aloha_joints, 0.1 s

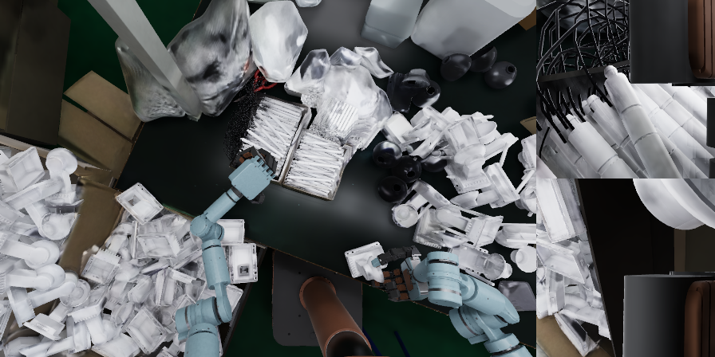R joints 149 -109 34 66 68 -127 -16, 271 -77 145, -1 97 -23, 77 15 62, 77, tips -71 -62 115, -97 -158 118, -68 -159 116, -14 -81 62, 5 -92 53. L joints -118 -81 -108 33 -103 -70 -16, 621 304 113, 51 34 -79, 81 -50 31, 24, tips -73 81 101, -71 114 108, -48 123 107, -12 82 61, 8 92 54. Camera 499 264 1082, 7 0 -100, 1 -100 0
[-2.056, -1.410, -1.884, 0.580, -1.798, -1.228, -0.275, 0.16, -0.073, 0.081, 0.101, -0.071, 0.114, 0.108, -0.048, 0.123, 0.107, -0.012, 0.082, 0.061, 0.008, 0.092, 0.054, 2.598, -1.899, 0.593, 1.145, 1.182, -2.211, -0.288, 0.53, -0.071, -0.062, 0.115, -0.097, -0.158, 0.118, -0.068, -0.159, 0.116, -0.014, -0.081, 0.062, 0.005, -0.092, 0.053]

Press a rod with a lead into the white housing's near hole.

[-2.058, -1.409, -1.884, 0.571, -1.799, -1.230, -0.268, 0.13, -0.072, 0.083, 0.100, -0.071, 0.114, 0.108, -0.048, 0.121, 0.105, -0.012, 0.082, 0.061, 0.008, 0.092, 0.054, 2.598, -1.899, 0.593, 1.145, 1.182, -2.211, -0.288, 0.52, -0.071, -0.062, 0.115, -0.097, -0.158, 0.118, -0.068, -0.160, 0.116, -0.014, -0.081, 0.062, 0.005, -0.092, 0.053]
